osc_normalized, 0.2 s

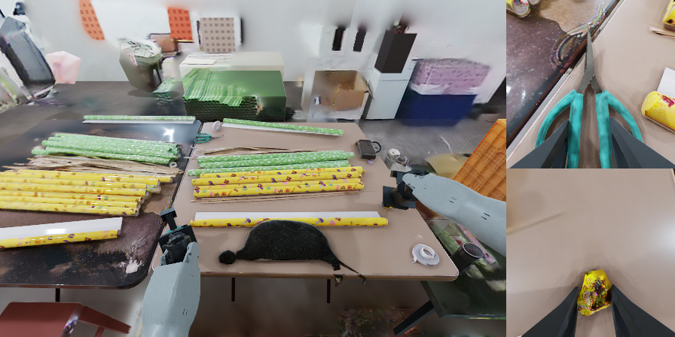R 740 -457 15, 39 -10 -92, -26 -97 0, 32. L 599 329 14, 64 38 -67, 50 -87 0, 39. Base. Camera 155 61 694, 76 1 -65, 1 -100 -1

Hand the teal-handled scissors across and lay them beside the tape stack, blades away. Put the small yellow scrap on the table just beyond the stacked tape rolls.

[-0.003, -0.004, 0.001, 0.000, 0.000, 0.000, 0.46, -0.003, 0.000, 0.013, 0.003, 0.008, -0.001, 0.27, 0.000, 0.000, 0.000]
